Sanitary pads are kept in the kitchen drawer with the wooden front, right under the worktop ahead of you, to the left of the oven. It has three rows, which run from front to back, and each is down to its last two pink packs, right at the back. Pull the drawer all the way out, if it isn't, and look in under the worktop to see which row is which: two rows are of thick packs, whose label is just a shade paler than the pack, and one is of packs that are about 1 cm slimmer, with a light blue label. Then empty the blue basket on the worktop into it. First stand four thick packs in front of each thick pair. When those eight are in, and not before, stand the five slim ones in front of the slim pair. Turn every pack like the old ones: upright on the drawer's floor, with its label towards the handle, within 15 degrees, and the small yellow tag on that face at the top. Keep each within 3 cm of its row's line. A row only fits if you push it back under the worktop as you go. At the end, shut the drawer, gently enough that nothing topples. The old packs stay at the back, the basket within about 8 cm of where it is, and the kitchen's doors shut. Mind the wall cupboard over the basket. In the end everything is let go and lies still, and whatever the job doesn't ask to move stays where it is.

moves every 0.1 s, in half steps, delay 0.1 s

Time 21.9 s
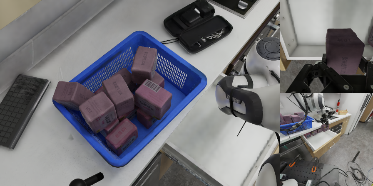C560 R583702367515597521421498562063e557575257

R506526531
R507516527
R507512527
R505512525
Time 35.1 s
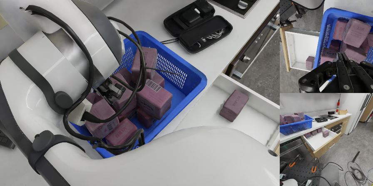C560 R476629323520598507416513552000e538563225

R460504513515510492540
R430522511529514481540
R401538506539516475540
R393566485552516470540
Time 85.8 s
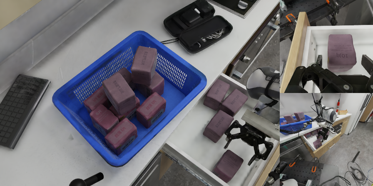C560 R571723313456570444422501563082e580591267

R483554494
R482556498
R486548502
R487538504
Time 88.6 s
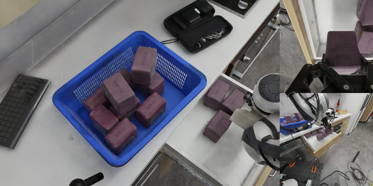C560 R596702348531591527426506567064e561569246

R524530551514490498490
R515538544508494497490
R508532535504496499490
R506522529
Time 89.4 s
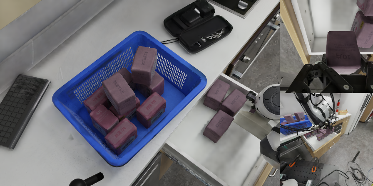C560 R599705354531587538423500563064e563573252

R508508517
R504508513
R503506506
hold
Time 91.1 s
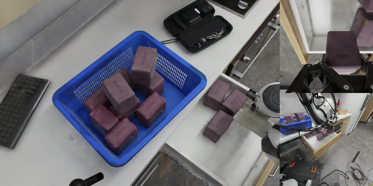C560 R601706357531587539422500563064e564574254

R499500496
R499500494
R499502496
hold
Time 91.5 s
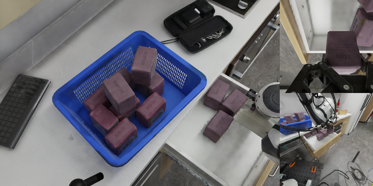C560 R600706356531587539422500563063e564574254

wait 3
R499512496496500501490
R495524491490500503490
R495546489488500502490
R495564489486498500490
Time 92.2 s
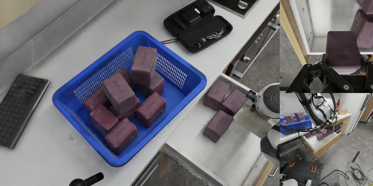C560 R600706356530587538422499563063e564574254

R499584494488498498490
R502598500490498499490
R503600510494498497490
R505596521
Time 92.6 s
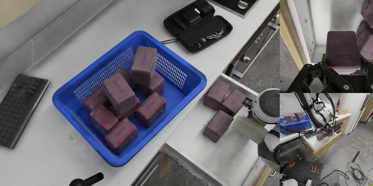C560 R599716351529590533422502563063e565577258

R496584534
R486574545
R471552557
R460536563
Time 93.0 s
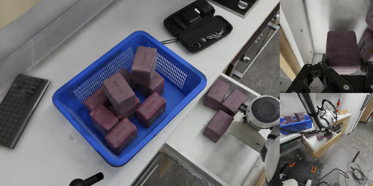C560 R598726352529590532422503563063e564583265

R454524565
R452518564
R459518557
R468518548
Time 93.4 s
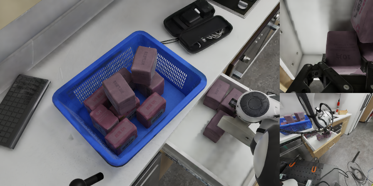C560 R591727358528590534422501562063e562585269

R481520536497500496490
R493522525495500495490
R500522518495498495490
R502522514495498495490
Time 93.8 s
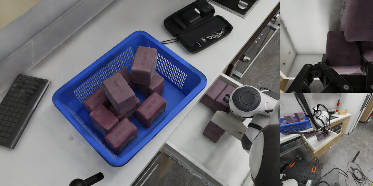C560 R586727363528590535422500563063e561586270

R504522515495498495490
R504522513497498496490
R502520512
R501516510
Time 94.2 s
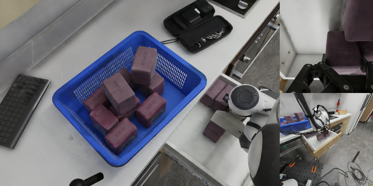C560 R587728363529590534422502563063e561587270

R499508506
R499504504
R498504498
R499504496
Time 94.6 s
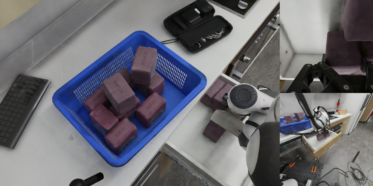C560 R587729365529589534422502562063e561588272

R499502496
R499502496
R499502496
R499502496
R499502496
R499502496
R499502496
R499502496
R499502496
R499502496
R499502496500502500514
R499500496500502500513
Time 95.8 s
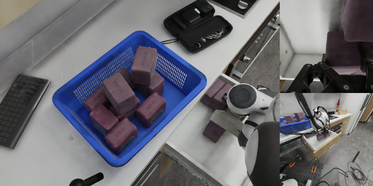C560 R587729365530589534422503562063e561589272

R499500496500502500513
R501498496500502500508
R499472496
R499450496
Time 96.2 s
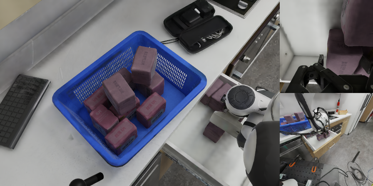C560 R586731364530590533421504562076e561589272

R489408491
R482372482
R471336478496504499505
R465316473494506499505
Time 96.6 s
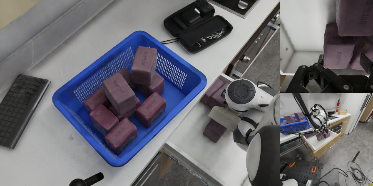C560 R585723366530590533423502564077e560584268

R456310482490510499505
R447314489488512498500
R429330503483508504500
R417344518479502507500
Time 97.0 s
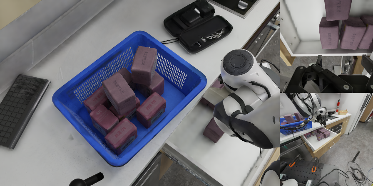C560 R577698367532591527428505569082e556574255

R403360532476490515500
R392372541475480521500
R380388541474468527500
R372396540474460531500
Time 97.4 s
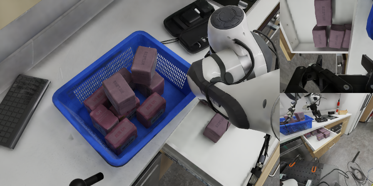C560 R560678369524596516425508566082e552570249

R366410540474456531500
R364420541472454531500
R362432541472454527500
R360440543475456525500
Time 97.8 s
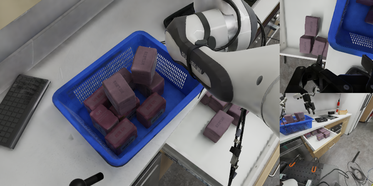C560 R538665371507600505412504548082e550572252

R356450542477462521500
R352458542480468518500
R360468539484474512500
R368476538489478509500
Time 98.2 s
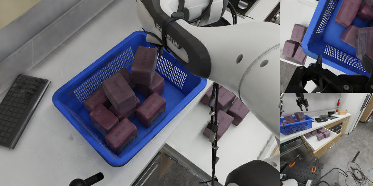C560 R515658373499600493405501530082e547579263

R395486535493484505500
R419492534496490501500
R454500532
R478506529
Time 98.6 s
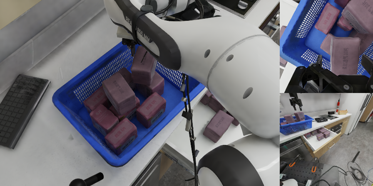C560 R495658374497599487402500520082e541587271

R498502528
R511496524
R518488520
R518484518
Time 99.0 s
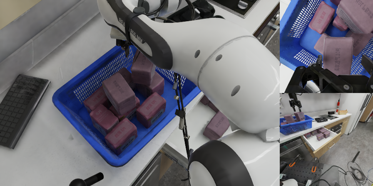C560 R492661375497599486402500519082e539591274

R518482516
R516484516
R514486514
R509492509
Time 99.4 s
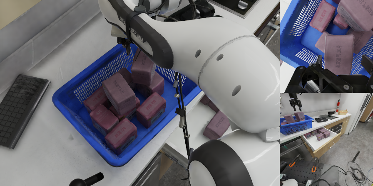C560 R493660376498599487402500520082e539591274

R505498505
hold
hold
hold
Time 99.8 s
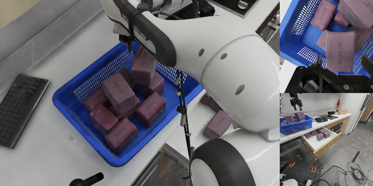C560 R494659378497599487402500521082e539592275

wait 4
R500506498
R498514498500502500500
R499526496
R499538496
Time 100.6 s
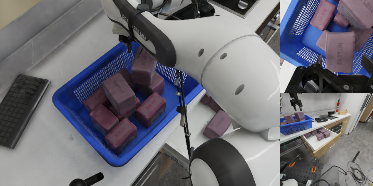C560 R494659378497599487402500522082e540592275

R499546496
R498550500
R500550502
R500546502
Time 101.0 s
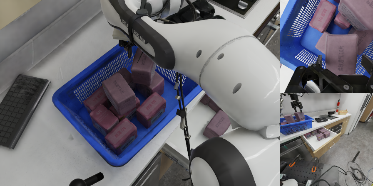C560 R494664377498599485402501522082e540592276

R500536502
R500526502
R502516502
R501510504
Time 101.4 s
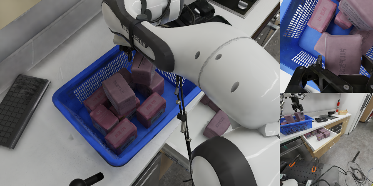C560 R493669376497599485402501522082e540593276

R501506504506502501460
R501504504506502501460
R501504504504502501460
R504502501504500501460
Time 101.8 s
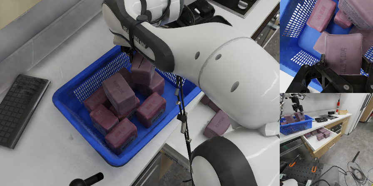C560 R493669377497599486403500522068e540593276

R508484497504498501460
R513466496504494501460
R542448485504476499460
R568434472504458497460
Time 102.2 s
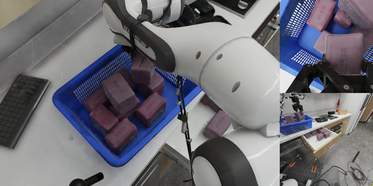C560 R494668377497599487402500522063e541592275

R608432455503434494490
R639436439503418492490
R656448429501408492490
R665460424501402492490
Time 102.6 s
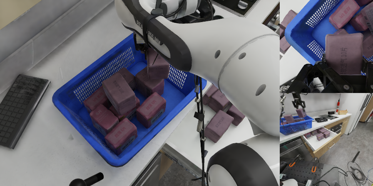C560 R508659375502599490400501492063e545585269

R664474428503400492490
R662484432503400494490
R659494435503400494490
R657500439503400494490
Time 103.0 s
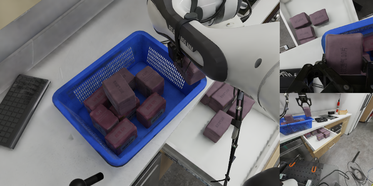C560 R529656369507599491412502452063e552576258

R652508443503400494490
R650514446503400494490
R645524450502400496490
R643532456502400496490
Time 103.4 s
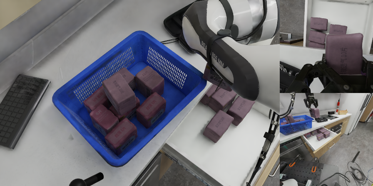C560 R556658361513599497451504413063e555569246

R636546461502400498490
R629558466502400500490
R621574471502400502490
R614584478502400502490
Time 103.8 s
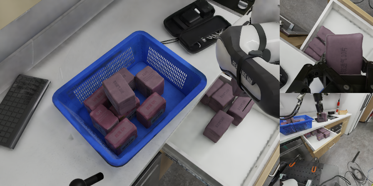C560 R578667356515599502499502400063e557567241

R607598485500402502490
R600610492500402502490
R588622503499408504490
R583626511499414504490
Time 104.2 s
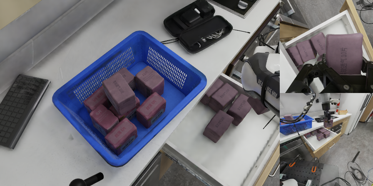C560 R595683351513599506546500411063e562568242

R569616515500430502490
R556604519500442500490
R536578521502462500490
R521556525504476501490
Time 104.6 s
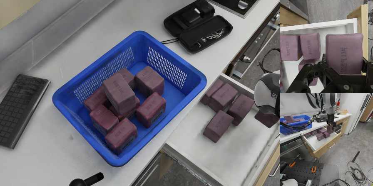C560 R605701350508599507572499431063e572573248

R515528526504486499490
R513508526504490499490
R515496526504492499490
R515492524504494499490
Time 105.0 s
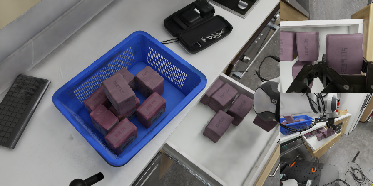C560 R605708350507599508577499436063e575576251

R513492524504496499490
R513494522504496499490
R512496520
R508500513
